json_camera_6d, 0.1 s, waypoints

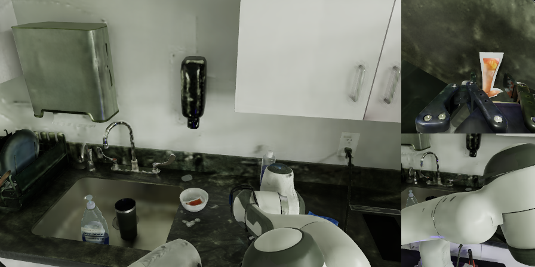R 213 401 1007, -3 88 47, -92 16 -35, 48. Camera 835, 0 -89 -45
{"arm": {"position": [0.213, 0.401, 1.007], "rotation": [0.380, 0.448, -0.809, -0.924, 0.156, -0.348], "gripper": 0.048}}

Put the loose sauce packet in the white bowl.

{"arm": {"position": [0.209, 0.408, 1.016], "rotation": [0.414, 0.449, -0.792, -0.910, 0.185, -0.371], "gripper": 0.048}}
